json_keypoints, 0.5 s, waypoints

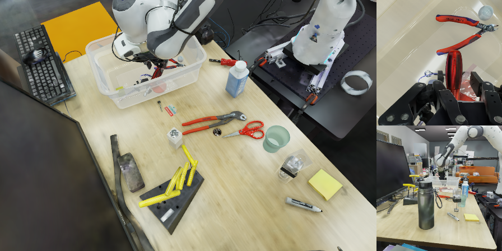R 504 -357 65, -22 -10 -97, -48 88 2, 46. Camera 824 214 786, -30 -36 -88, -75 66 -2
{"arm": {"points": [530.0, -345.5, 181.6, 519.8, -386.5, 64.5, 488.2, -328.3, 65.6]}}

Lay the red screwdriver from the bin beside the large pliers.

{"arm": {"points": [518.1, -348.2, 143.0, 508.5, -391.5, 26.8, 476.4, -333.9, 26.7]}}
